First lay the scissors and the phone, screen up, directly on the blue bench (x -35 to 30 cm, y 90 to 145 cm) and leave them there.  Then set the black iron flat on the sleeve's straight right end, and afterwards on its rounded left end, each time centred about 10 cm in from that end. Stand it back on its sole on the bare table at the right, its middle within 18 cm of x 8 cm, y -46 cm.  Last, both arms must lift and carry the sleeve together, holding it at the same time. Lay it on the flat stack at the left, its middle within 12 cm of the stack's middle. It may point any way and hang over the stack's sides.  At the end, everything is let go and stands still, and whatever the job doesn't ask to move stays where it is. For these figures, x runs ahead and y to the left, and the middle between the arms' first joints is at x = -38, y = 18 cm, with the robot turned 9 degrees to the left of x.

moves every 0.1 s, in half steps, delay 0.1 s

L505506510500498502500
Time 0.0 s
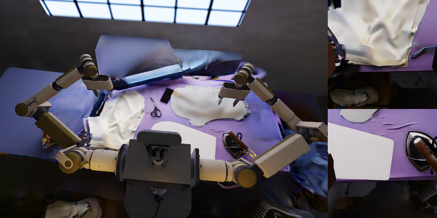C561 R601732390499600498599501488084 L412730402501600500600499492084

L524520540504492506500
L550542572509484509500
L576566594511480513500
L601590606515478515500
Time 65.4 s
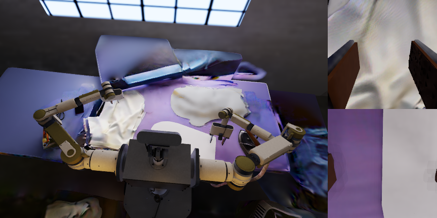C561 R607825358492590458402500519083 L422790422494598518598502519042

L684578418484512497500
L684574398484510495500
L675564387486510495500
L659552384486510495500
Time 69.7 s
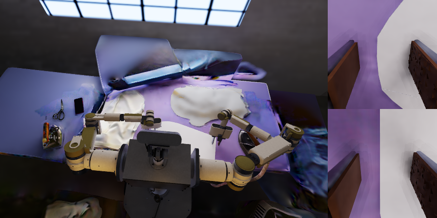C561 R606828358491591458402500521041 L482830385500600500599500510042

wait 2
R500500500500500500460 L500500500500500500460
R500500500500500500460 L500500500500500500460
R500500502500500500482 L498500500500500500481
R500500500500502498492 L500502500500502500492
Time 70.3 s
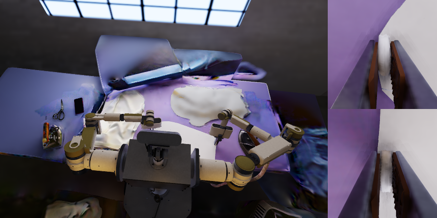C561 R606828357491590458402499519009 L482830385500600501599500511009

R502496500500502498492 L500500500500502500492
R502500502500502500492 L500500500500500500492
hold
hold
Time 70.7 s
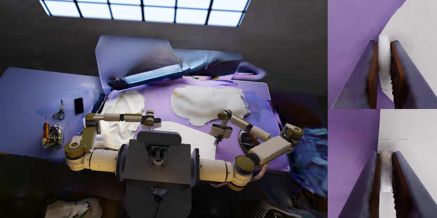C561 R606828357491590458402500520009 L482830385500600501599500511009

hold
hold
R492478501 L508480497
R484458503 L516460497
R479446508 L512444503
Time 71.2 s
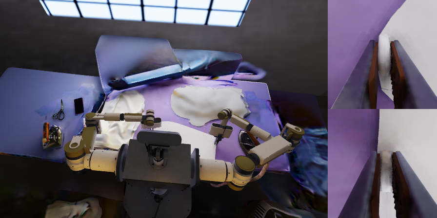C561 R606824358492590458402501520009 L483827385499600500599501512009

R473438510 L504436502
R461440515 L487438507
R454444520 L469444517
R436446526 L446446525
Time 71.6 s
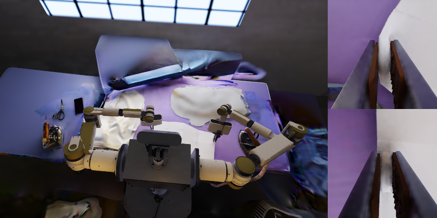C561 R597811360491590458402500521008 L481813386500600500599500511009

R424446529 L426446530
R420446531 L419444535
R421444533 L417444535
R419442533 L417444533
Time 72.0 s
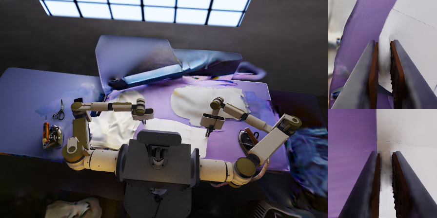C561 R580799366491590458402500521008 L465802392500600500600500510009

R416442531 L417442533
R416444531 L419442533
R418444531 L419442533
R418442531 L417442533
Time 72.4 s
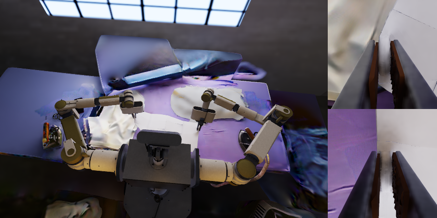C561 R562787372490590458402499521008 L447789399500600500600500510009

R418444531 L417442533
R420446531 L421444533
R422446529 L422446531
R434456524 L436456526
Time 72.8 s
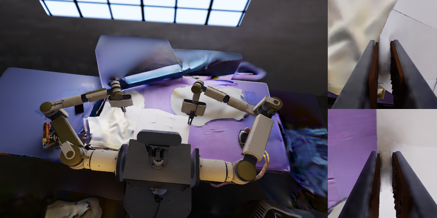C561 R545775379490590458402499521008 L430777404500600500600500509009

R447464519 L450464522
R463486511 L463486517
R472506504 L475504514500500500492
R476512502500502500492 L479510514
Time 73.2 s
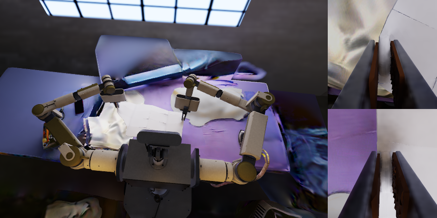C561 R537771382491590458402500520008 L422774409500600500600500509009

R476512502 L479512514500502500492
R476512502500502500492 L479512512
R476512502 L479512514
R476512502500504500492 L479514514500502500492
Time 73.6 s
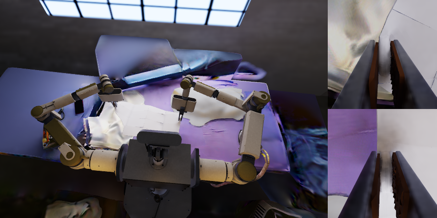C561 R532774382490590458402500522008 L417776412500600500600500507009

R486508501 L487508507
R488508501 L487508507
R480512504 L481512512
R476514502500502500492 L479514512500500500492
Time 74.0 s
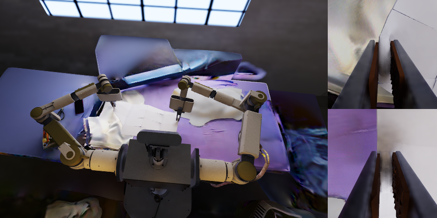C561 R528776383489590459403499524008 L414778414500600500600500505009

R476514502 L481514512500502500492
R478514502500502500492 L481514514
R476514502500504500492 L479514514500500500492
R476514502 L479514512
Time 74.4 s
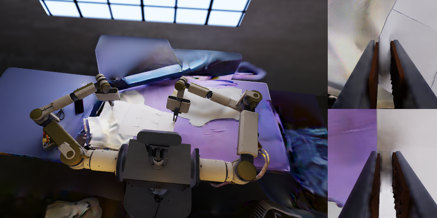C561 R523779384488590459403499526008 L409781417500600500600500503009

R486508501 L489508507500500500492
R486510501500502500492 L489508507
R480514502 L483512512500502500492
R478516502500502500492 L481514512
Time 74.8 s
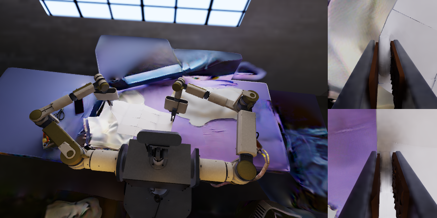C561 R519781384488591459404499527008 L406784419500600500600500501009

R478516502 L479516512
R478516502500504500492 L479516514500502500492
R478516502 L481516512
R478514500 L481514512
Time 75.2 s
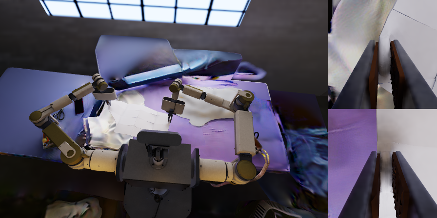C561 R514785385487591460404499529008 L402787421500600500600500500009

R486508499 L489508507
R486510501498502500492 L489510507500502500492
R480516502 L485516511
R478518502500504500492 L483516512
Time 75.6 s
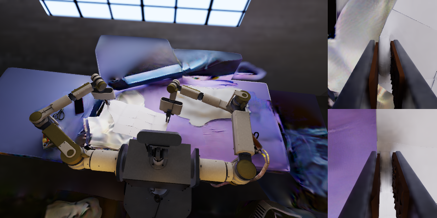C561 R510788385486590459405499530008 L399790423500600500600500498009

R478516500 L481516512500502500492
R480516502 L481516512
R478518502500502500492 L481518512
R478518500 L481518512500500500492
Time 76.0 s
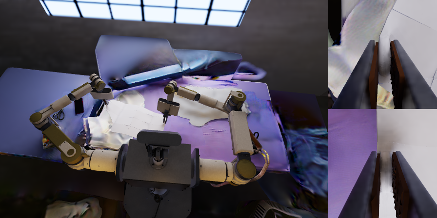C561 R506791386486590460405499532008 L395793426500600500600500496009

R478518500500504498492 L483516512500502500492
R478518500 L483518512
R478518500 L483518512500500500492
R480518502500502500492 L483518512500502500492
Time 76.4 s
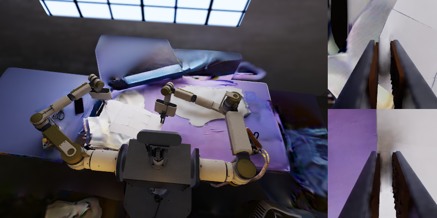C561 R501795386486591460406500534008 L391797429500600500600500495009

R480518502 L483518512
R478518500500502500492 L483518512498500500492
R478518500500504502492 L483518512498502500492
R488510499 L493510507
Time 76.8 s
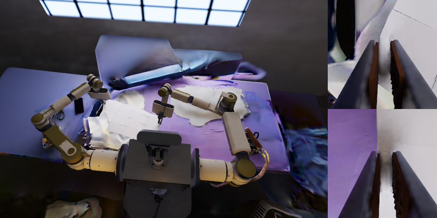C561 R496799386484591461407499536008 L387801431500600500600500493009

R490510501 L492512505
R486516501500502498492 L485516509500500500492
R484520499 L483518512
R482520500500502500492 L483520512500502502492
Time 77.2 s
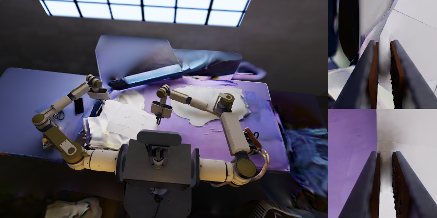C561 R494802387484591461407500538008 L385804433501600500600499492009

R482518500 L483518512
R484518497498502500492 L485518511
R482520500 L485518511500502500492
R488514499500502500492 L489514507
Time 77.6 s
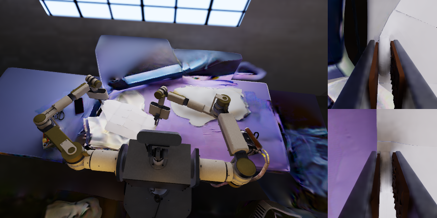C561 R490806387483590461408500539008 L381808436500600500599500490009

R488514499 L489514507
R486518499500502500492 L485518511500502500492
R484520497 L485520511
R484520499500502500492 L485520509
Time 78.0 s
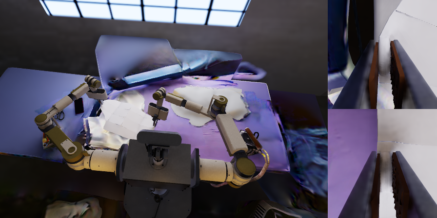C561 R487810387483590461409500540008 L378812438500600500599500488009

R484520499 L485520511500502500492
R486520497500504500492 L485520511
R486518497 L487518509
R490514499 L489514507500502500492
